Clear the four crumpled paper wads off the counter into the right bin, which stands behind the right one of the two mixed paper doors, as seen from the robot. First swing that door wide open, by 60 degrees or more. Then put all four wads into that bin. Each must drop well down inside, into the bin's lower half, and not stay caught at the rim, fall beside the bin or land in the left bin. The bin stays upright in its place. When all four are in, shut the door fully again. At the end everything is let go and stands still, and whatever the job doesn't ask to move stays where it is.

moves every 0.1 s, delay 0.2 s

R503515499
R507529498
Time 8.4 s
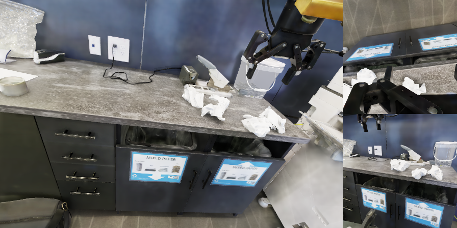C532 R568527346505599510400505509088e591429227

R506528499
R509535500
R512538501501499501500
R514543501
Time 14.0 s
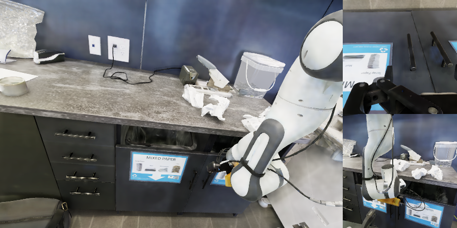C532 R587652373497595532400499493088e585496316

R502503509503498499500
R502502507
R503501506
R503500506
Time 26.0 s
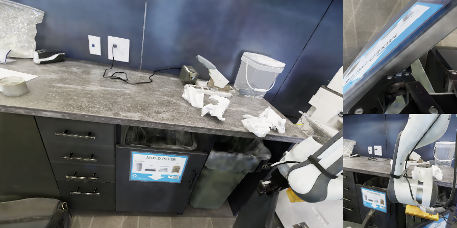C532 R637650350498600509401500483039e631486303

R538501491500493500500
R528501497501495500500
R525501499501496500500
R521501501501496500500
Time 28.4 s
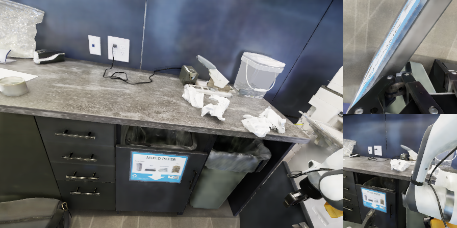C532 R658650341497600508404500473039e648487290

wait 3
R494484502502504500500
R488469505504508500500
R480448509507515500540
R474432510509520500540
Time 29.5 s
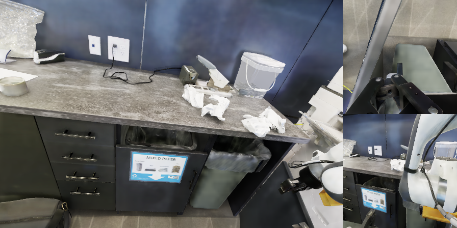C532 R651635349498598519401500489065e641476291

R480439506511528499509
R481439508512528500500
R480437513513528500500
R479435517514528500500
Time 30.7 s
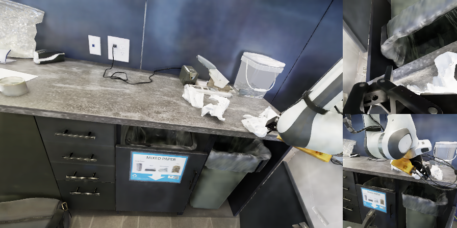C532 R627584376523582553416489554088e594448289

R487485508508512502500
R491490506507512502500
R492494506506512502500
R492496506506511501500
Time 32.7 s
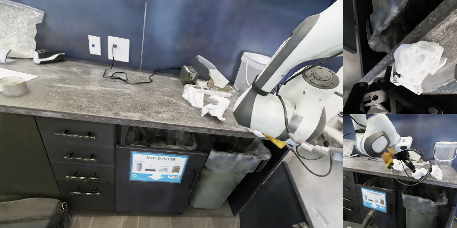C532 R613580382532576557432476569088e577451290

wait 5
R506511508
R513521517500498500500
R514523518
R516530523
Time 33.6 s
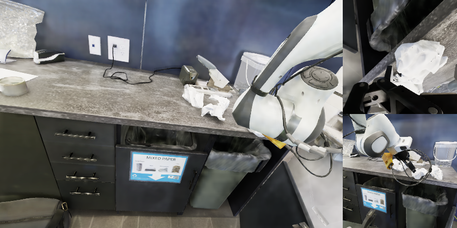C532 R613581383532575558432476569088e577452292

R514534527
R507527523
R504523521
R502520519
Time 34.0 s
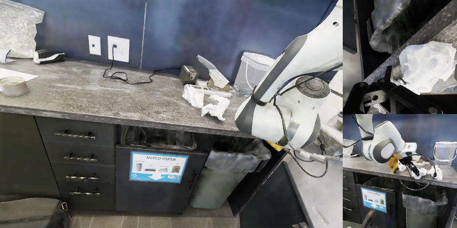C532 R619588388533575557431477569088e579458298

R500514515
R499509511
R498505507
R498504504
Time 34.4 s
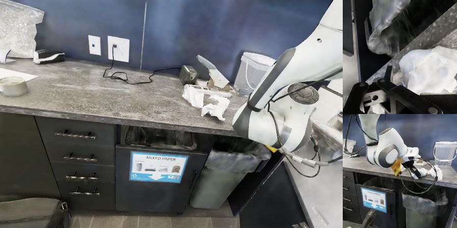C532 R620593392533575557431477569088e580463302

R498503503
R499502502
R499501501500499501460
R498500500500499501460
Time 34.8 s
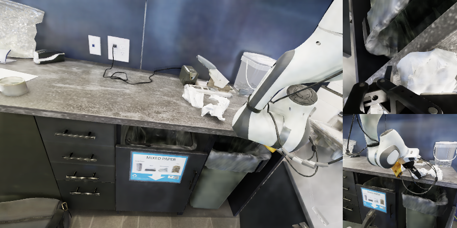C532 R620594393532575558431476568088e581464303

R498500499500499500460
R500501497499500500460
R500501497499500500460
R500501497499500500460
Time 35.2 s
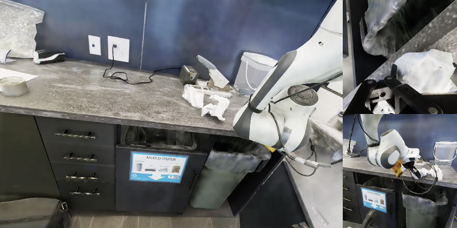C532 R620593394531575559430476567075e582464303

R500492495
R500484493
R500472490
R501461488
R500465489
R498474490
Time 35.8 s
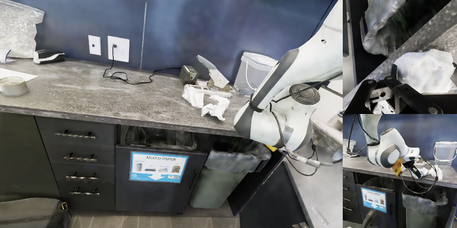C532 R620590394531574560431475567075e582462301

R497484490
R498491491
R499494493
R499494494
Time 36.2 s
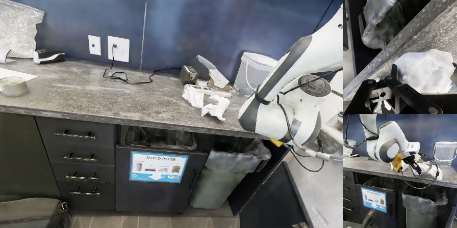C532 R620585393530574560431474567075e582458298

R499493496
R498494497
R499496498
hold
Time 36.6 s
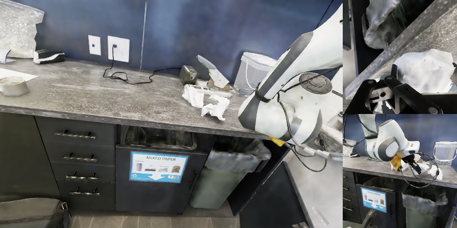C532 R620584391531575558430476568074e581456297

hold
R502501501
R501501501
R501501502
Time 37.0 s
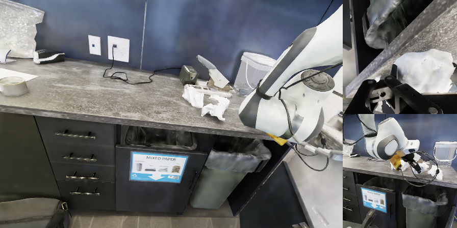C532 R620583391531575558430476568074e581455296

R500501502
R500501502
R500501502
R500501502
R500501502
R501499496499495499490
R501497490498489497490
R502493481497483496490
R502488474497478495490
R501483469498475495490
R498480467498474495490
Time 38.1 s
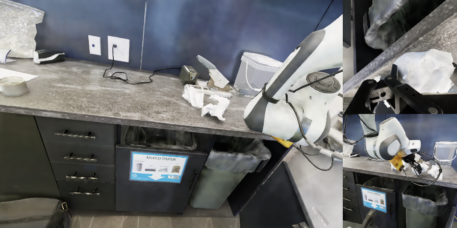C532 R621584388526577559421482559074e586453294

R496479465499474494490
R494479466500473494490
R492483466500473494490
R492488466500473495490
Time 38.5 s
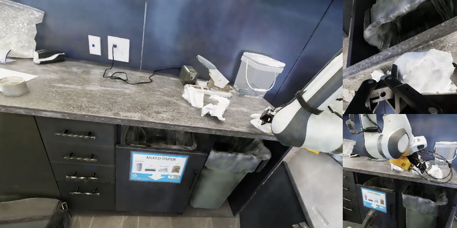C532 R623580380516577561408490537074e597448289

R493500466500473496490
R493511467499473497490
R494524471498476498490
R493535477498480500490
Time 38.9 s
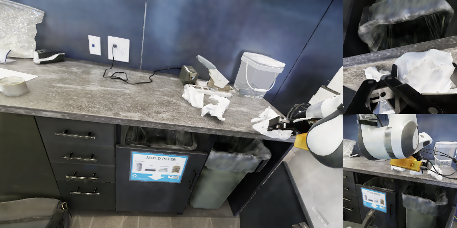C532 R623580370505579561401497511074e605446285

R491542483498482501490
R490547490498484502490
R491550496498486503490
R492551499499488503490
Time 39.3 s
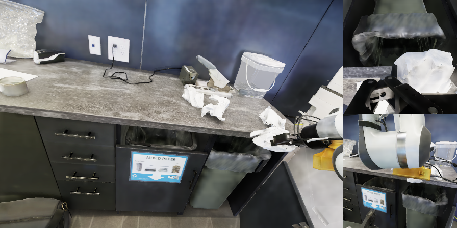C532 R624591362497583556400501493074e613450287

R492538502500491504490
R492539507501492504490e529539520
R493540511502492504490e531542519
R494545513502492505490
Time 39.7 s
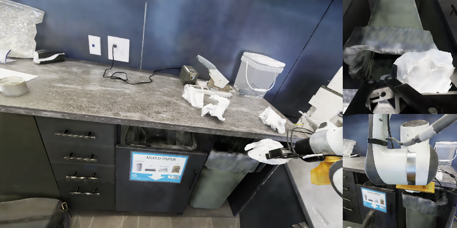C532 R624604360492585552401500484074e618460294

R495537511502494504490
R494537517504495505490
R493536524506495505490
R492538530507495505490
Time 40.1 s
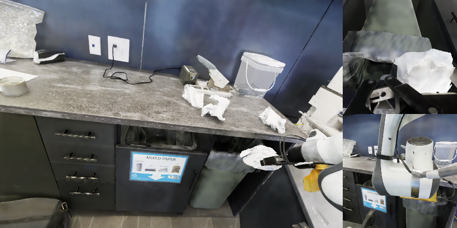C532 R625613362489585551402500479074e624468298

R492530525507496505490e526545508
R492529529509497506490e527548506
R494527535510498507490
R497527541511500506490
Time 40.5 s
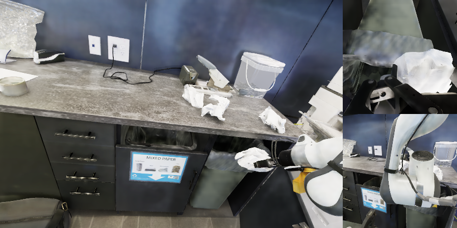C532 R625624369486584553403500475074e628480303

R495521534510500506490
R493520537511500506490e518549502
R492519540513501506490
R494519545515502507490
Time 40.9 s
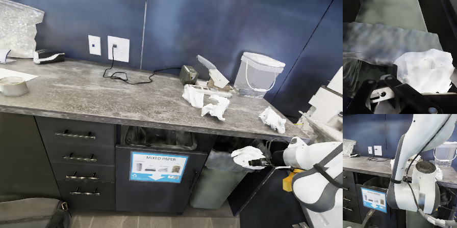C532 R626631379484580558403499475074e633492304

R495518549517504507490
R494516552518505507490
R494514550518506507490e510565495
R493509552519507506490e506565494
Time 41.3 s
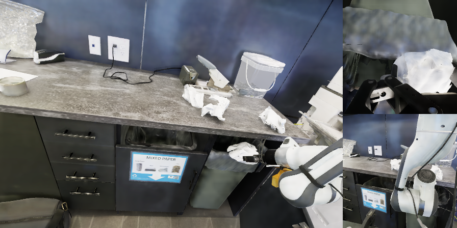C532 R625635391483573567403499477074e635504304

R494504553521509506490
R496501547520509506490
R496497545521510505490
R496494542521510505490
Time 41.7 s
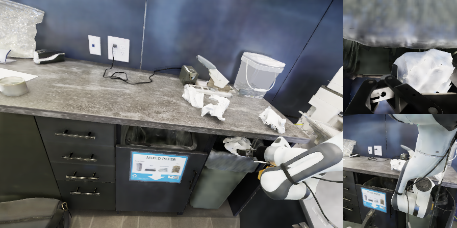C532 R624636404485563576402498481074e636516304

R495493539520510504490
R495495528515508503490
R495496523513507502490e487540495
R496495520512506502490e488536494
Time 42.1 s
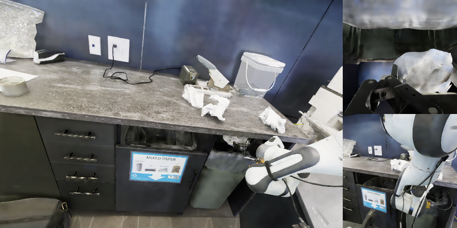C532 R623635417490549587401498490074e632529304

R498493518512506502490
R500494514511506502490
R500496511510506502490
R499497509510505501490
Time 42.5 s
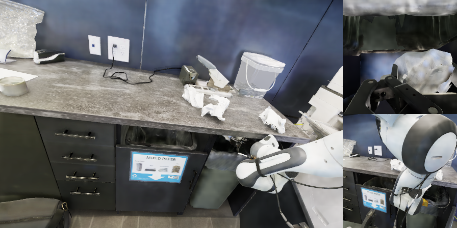C532 R622633422493544590400498493074e629535304

R497496509509505501490
R496496509509505501490
R496496508509505502490
R496497505508504502490
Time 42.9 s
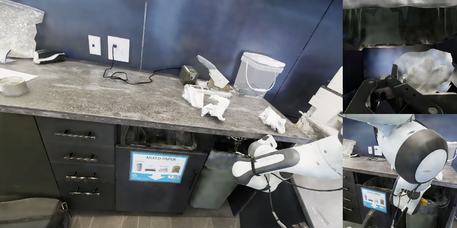C532 R622632426496539592400498496073e626540304

R495497502506502502490
R495497500505501503515e492511498
R497497498505501503515e498510496
R499498496504501503515
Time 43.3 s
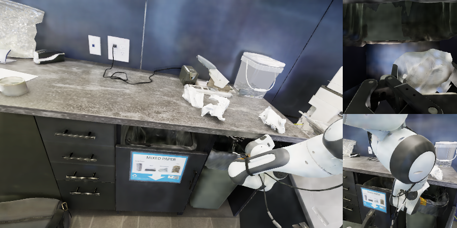C532 R622632428499536593400500499073e621542305

R498499495504501504509
R496500495503500503500
R496501497502500502500
R496500499
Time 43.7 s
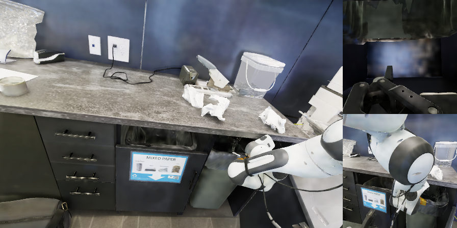C532 R622631427500533594400498500088e621544305

R497498501
R498498501
R499498501
hold
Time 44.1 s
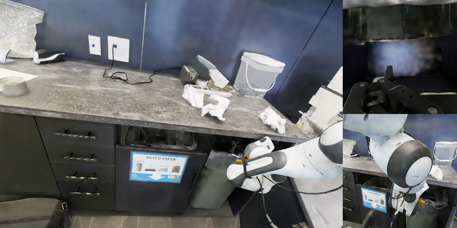C532 R621631427499532595400497500088e620545304

hold
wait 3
R501507486497499500500
R502515473494498501500
R502514473494498501500
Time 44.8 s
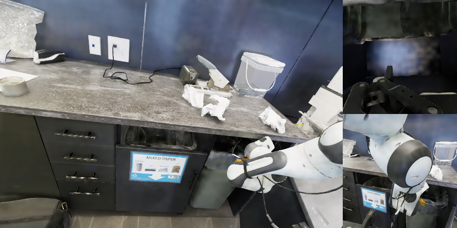C532 R621632427499532595400498500088e621545304

R504513465491498501500
R505510459489498502500
R505508455487498502500
R507500450484498501500
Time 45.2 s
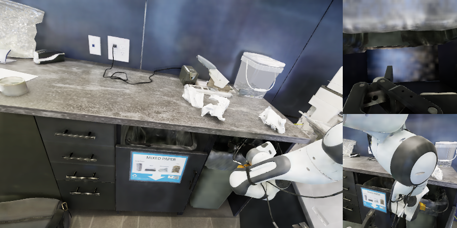C532 R622637420498537593400497499088e623543304

R508492447481497501500e538429501
R508486448480497500500e537425499
R511473445476497499500
R511462443472497498500
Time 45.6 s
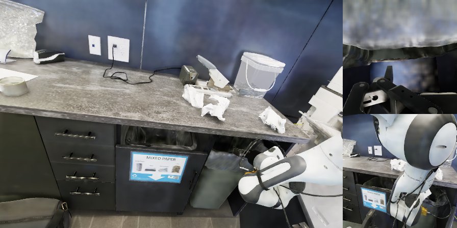C532 R626639407496549587400495498088e631529304

R511449443470497498500
R512439442468497497500
R512433441467497496500
R505449450475498497500
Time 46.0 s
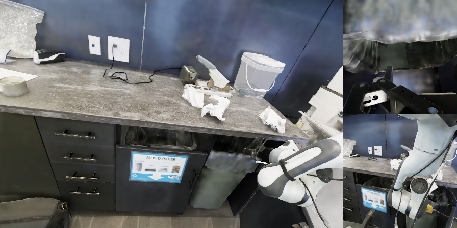C532 R633628397495566575400495498088e637504302

R504449449476499498500
R503447454477499498500
R506439460478500497500
R506428475483500497500
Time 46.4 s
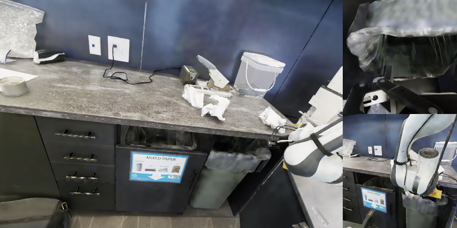C532 R638613387497581558400498497088e635476295

R503423485487499496500
R502425495491500497500
R504430501495502499500
R509436509499504501500
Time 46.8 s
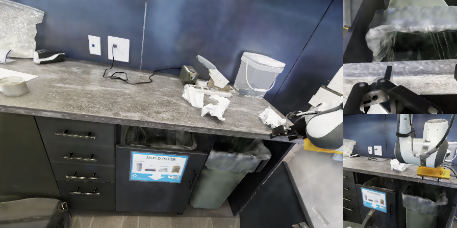C532 R644591387502587549400502499088e631457284

R514441515501507503500
R509462511500505503500
R500480506499502503500
R491494500498500503500
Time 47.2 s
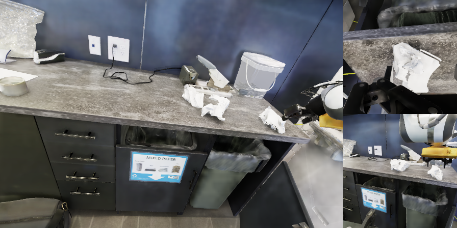C532 R650572392505586551400502506088e629449275

R488500498498499503500
R488502497497499502500
R488502497497499502500
R490501497498499501500
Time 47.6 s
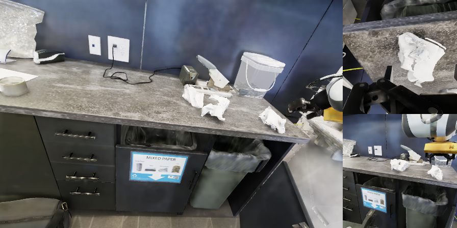C532 R651570393505586551400501507088e629448274

R494500497
R498500497
R501500496
R501499497
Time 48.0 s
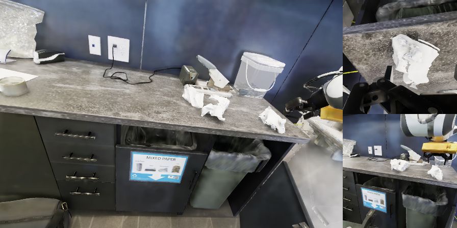C532 R648570393503586550400499507088e629448274

R501498498
R501498499
R500498499
hold
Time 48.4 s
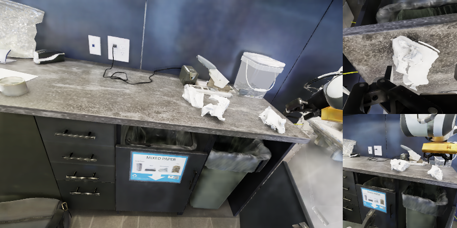C532 R648570392503587550400500507088e629448274

hold
hold
hold
hold
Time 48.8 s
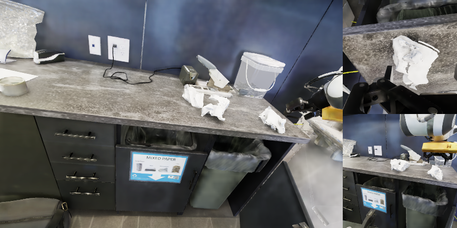C532 R648570392503587550400500506088e628447273

R501505503500502500500
R502509506500504500500
R502518512500504500500
R502524519501504501500
R502532528502503501500
R503540534503502502500
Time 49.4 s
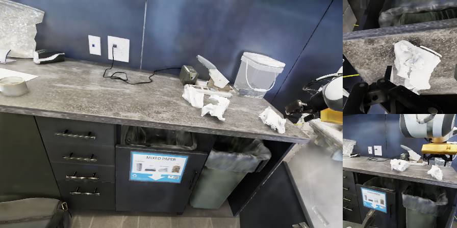C532 R649573391505588548400501508088e627448276

R503535530503502502500
R503532528504502502500
R503528526504502501500
R503521521503502501500
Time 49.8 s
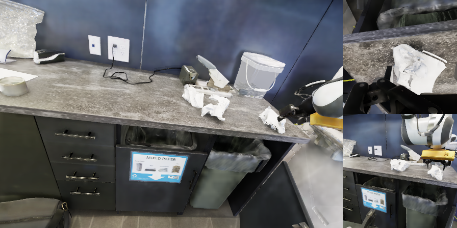C532 R649582396505588547400501508088e627454283

R502515518503502501500
R501510514503502501460
R501507512503502501460
R501506510503502501460
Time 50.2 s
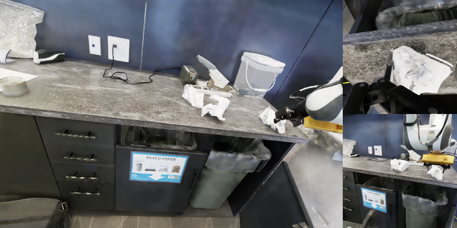C532 R649585398505588547400501509086e628457286

R500507510503502501460
R500507508502501501460
R500506507502501501460
R500505507502501501460
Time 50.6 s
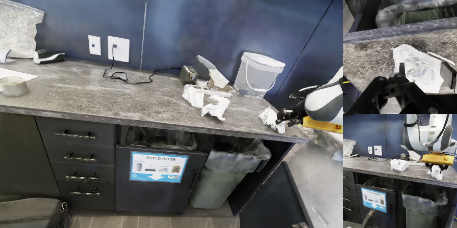C532 R649585399505588548400501510045e629458287

R500505506502500500464
R500504504501500500470
R500503502500499500473
R500494499500499500474
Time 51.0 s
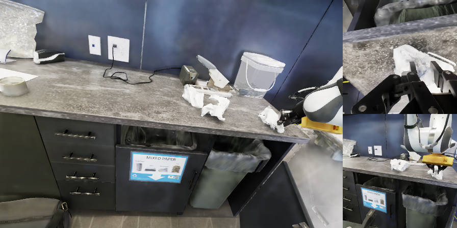C532 R649586401505587550401500511026e629459288

R500486496500500500474
R500474492
R500462490
R500466488
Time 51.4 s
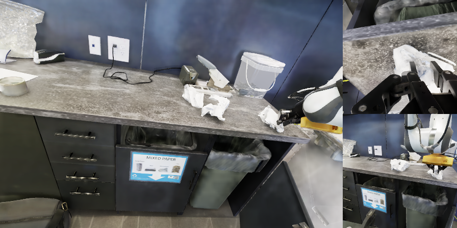C532 R650585402505586550401500510026e629459287

R499475484497499499490
R497486482496499499490
R495492483496499500490
R495494484496499500490
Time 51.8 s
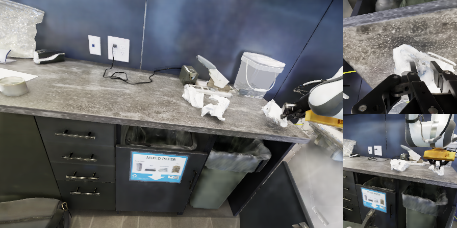C532 R651578403505585553401499511026e629456284

R496494485496499500490
R498494487497499499490
R499494491
R499496495
